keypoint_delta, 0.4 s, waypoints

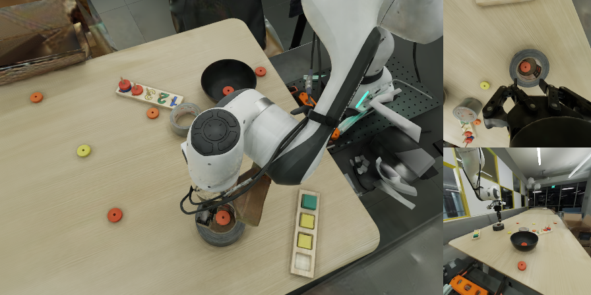R -22 703 207, -2 100 -1, -32 -2 -95, 59. Camera 795, 0 89 46, 100 0 0

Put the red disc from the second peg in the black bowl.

R407483656503498500508501507
